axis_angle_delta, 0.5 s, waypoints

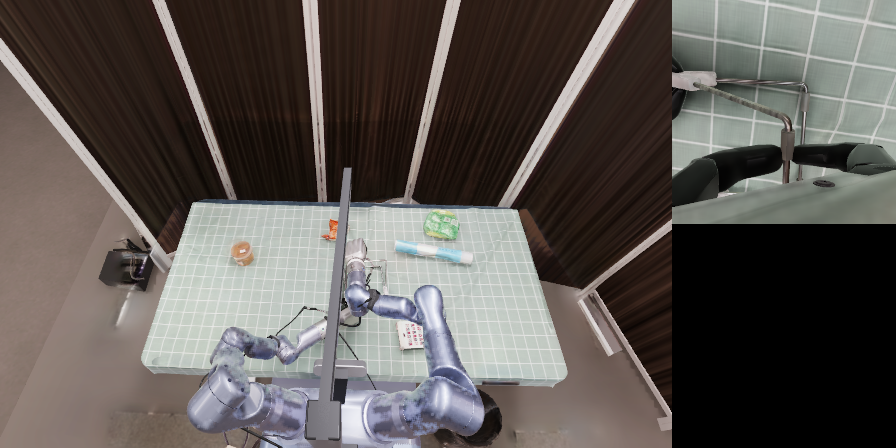R 517 -31 85, 1 -1 -100, 99 16 1, 5, tips 6 104 98, -6 116 133, -12 84 79, -28 86 69, -45 90 61. L 415 -10 10, 81 18 -56, 15 -98 -9, 12, tips -7 99 108, 11 115 139, 15 85 84, 32 86 77, 52 89 73. Camera -123 -15 1269, 56 4 -82, 5 -100 -2

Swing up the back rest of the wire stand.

right position: -3.9 -0.4 3.3; rotation: 0.69 0.38 0.62 0.8; gripper: 0.0; thumb: 0.0 0.0 0.0
left position: -0.1 0.2 -0.6; rotation: 0.21 0.98 -0.02 1.4; gripper: 0.0; index: 0.0 -0.1 0.0
